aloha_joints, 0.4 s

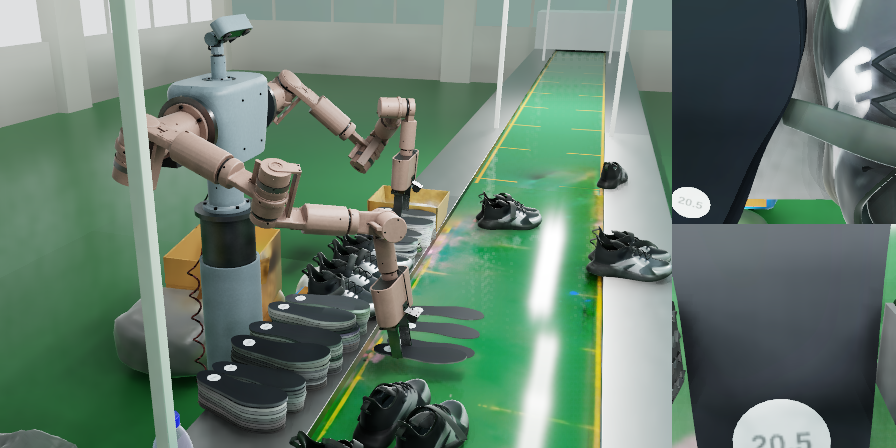R joints -20 84 11 -41 64 72 42, 586 -223 30, 19 0 -98, -9 -100 -2, 54. L joints -136 -73 136 -106 -53 123 -61, 429 337 180, -5 0 -100, 0 -100 0, 81. Camera 948 -1676 890, -32 88 -34, 94 34 0
[-2.368, -1.281, 2.369, -1.843, -0.929, 2.150, -1.073, 0.99, -0.352, 1.473, 0.187, -0.722, 1.110, 1.254, 0.734, 0.66]

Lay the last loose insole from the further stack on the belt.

[-2.368, -1.281, 2.369, -1.843, -0.929, 2.150, -1.073, 0.99, -0.427, 1.508, 0.254, -0.624, 1.031, 1.191, 0.682, 0.61]
